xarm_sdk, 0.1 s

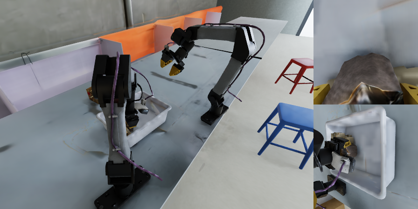R 265 -178 238, 22 69 -69, 3 -71 -71, 92. L 242 114 54, 1 11 -99, -98 22 1, 60. Camera -279 418 601, 58 -56 -60, -69 -72 0
right.set_servo_cartesian([264.8, -178.1, 237.5, -134.3, -9.9, -7.9])
right.set_gripper_position(845)
left.set_servo_cartesian([242.4, 113.9, 54.4, 179.2, 6.5, -102.8])
left.set_gripper_position(544)

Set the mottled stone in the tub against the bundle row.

right.set_servo_cartesian([265.0, -178.3, 237.3, -134.3, -9.9, -7.9])
right.set_gripper_position(850)
left.set_servo_cartesian([247.3, 115.7, 51.9, 179.5, 7.3, -102.2])
left.set_gripper_position(420)
